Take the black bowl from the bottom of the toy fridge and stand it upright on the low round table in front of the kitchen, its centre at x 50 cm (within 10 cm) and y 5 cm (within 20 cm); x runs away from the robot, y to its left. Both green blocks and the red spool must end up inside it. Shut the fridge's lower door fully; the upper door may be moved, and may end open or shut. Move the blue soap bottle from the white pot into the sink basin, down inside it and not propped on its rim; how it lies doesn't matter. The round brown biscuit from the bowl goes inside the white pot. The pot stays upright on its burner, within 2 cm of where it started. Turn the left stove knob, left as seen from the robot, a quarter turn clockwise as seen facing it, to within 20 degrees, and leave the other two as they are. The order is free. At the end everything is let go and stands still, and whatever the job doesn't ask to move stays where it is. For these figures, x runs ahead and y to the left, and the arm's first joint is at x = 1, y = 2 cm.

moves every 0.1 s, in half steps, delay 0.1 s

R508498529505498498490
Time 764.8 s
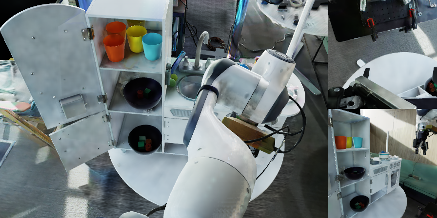C549 R545691367477596482410486540088e501623275

R519498558509494495490
R520498561509494495493
R522496578511492496500
R526494588513490495500
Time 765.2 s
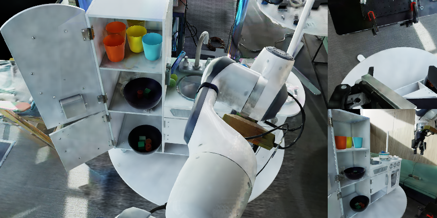C549 R547691372480597485409487539077e502622277

R531492602515488496500
R523492585512490497500
R524492587512490497500
R527492591512490497500
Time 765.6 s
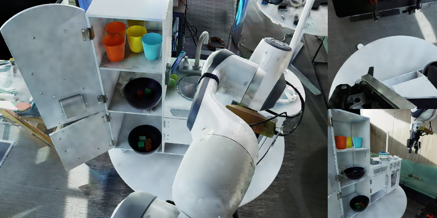C549 R550691384483598490407488534077e505620283

R531490602515488496500
R525492586512490497500
R526494588512490497500
R527494591514490498500
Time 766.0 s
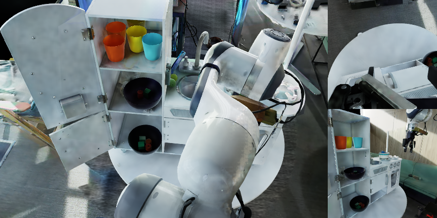C549 R554690396487599496405489530077e507619291

R531492602517488497500
R525492586514490498500
R529492587512490497500
R529492592513490495500
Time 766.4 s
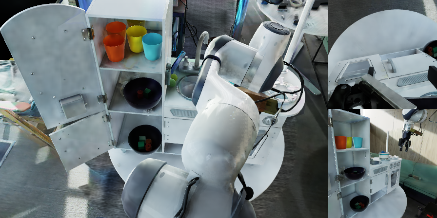C549 R558690407490599502404489525077e509619298

R533492602515488496500
R527494586512490497500
R528496589512490497500
R531494593515490496500
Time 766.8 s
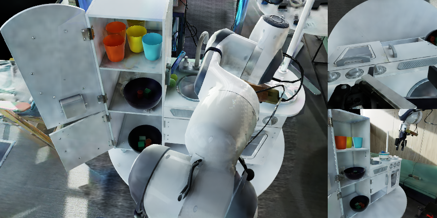C549 R561689419492599507403491521077e511619305

R533492602518488495500
R527494586512490497500
R529496587512490497500
R530494594513488495500
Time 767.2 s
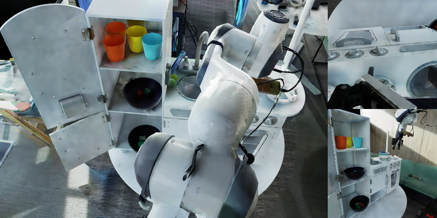C549 R565689431495599514402492517077e513620313

R533494602516488494500
R529494587513490495500
R528496589513490495500
R530494594514488494500
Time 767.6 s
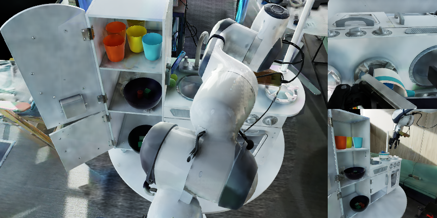C549 R569688442497598520401494512077e515622321

R533494601516488494500
R529494587513490495500
R527496582511490496500
R525496572511490496500
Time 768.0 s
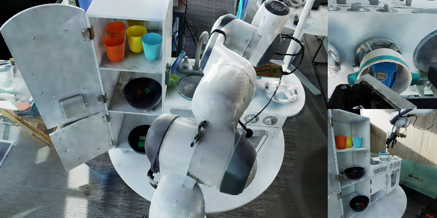C549 R572687454498597526400496508077e517624328

R524496565511492496500
R523496558511492496500
R521496548508494497500
R518496540507494499500
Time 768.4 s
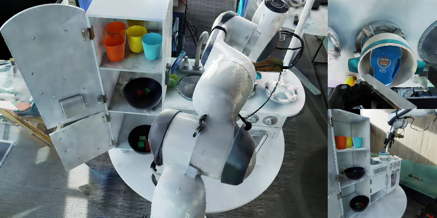C549 R574687462499596530400498505077e518627334

R518496536505494498500
R515498534505494498500
R516498532505494498500
R513498533507496499500
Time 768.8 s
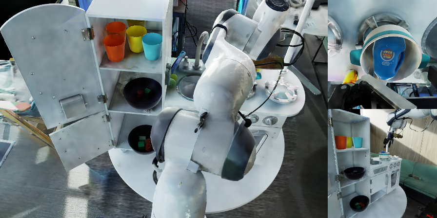C549 R575687465500595531400499504077e519628337

R511498528507496499500
R510500520504496500500
R508500515
R507500512
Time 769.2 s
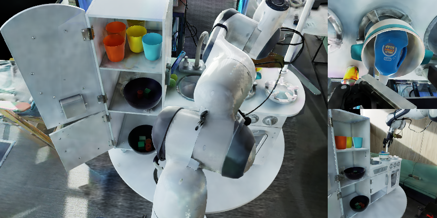C549 R576687468501595533400500503077e519629339

R506498512
R505500509
R503500508
R502500505
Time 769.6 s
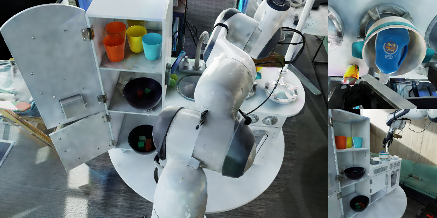C549 R577687469500594533400499502077e520630339

hold
hold
hold
hold
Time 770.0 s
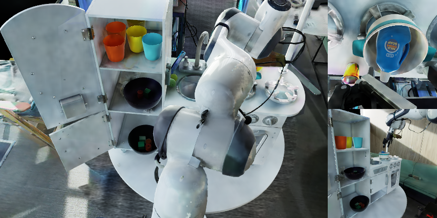C549 R577687470500594534400499502077e520630340

R497500496
R497500496
R497500496
R497500496
R497500496
R497522501
R498542504
R498564508
R502576514
R505576518
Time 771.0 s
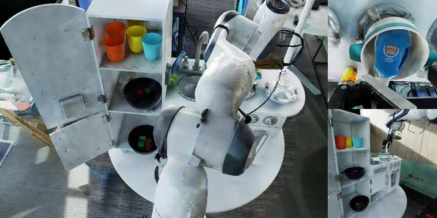C549 R577691470499595532400499501077e520631341

R504570520
R503564521
R503560521
R502548519
